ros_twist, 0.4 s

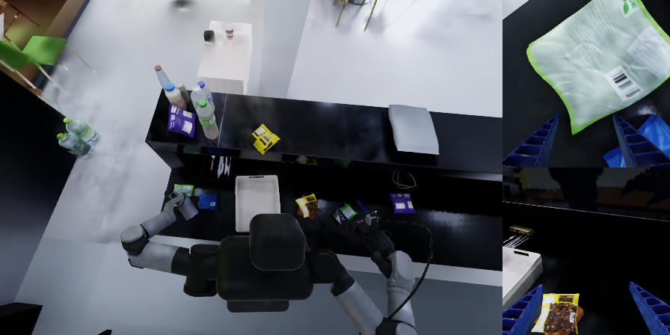R 237 -424 302, 90 35 -28, 35 -94 -3, 103. L 296 420 21, 21 28 -94, 78 -63 -1, 69. Camera 54 54 1281, 36 -2 -93, -1 -100 1

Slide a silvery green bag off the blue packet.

right_twist: {linear: {x: 0.000, y: 0.000, z: 0.000}, angular: {x: 0.00, y: 0.00, z: 0.00}}
right_gripper: {position: 0.103}
left_twist: {linear: {x: -0.006, y: 0.018, z: 0.006}, angular: {x: 0.04, y: -0.05, z: -0.29}}
left_gripper: {position: 0.070}
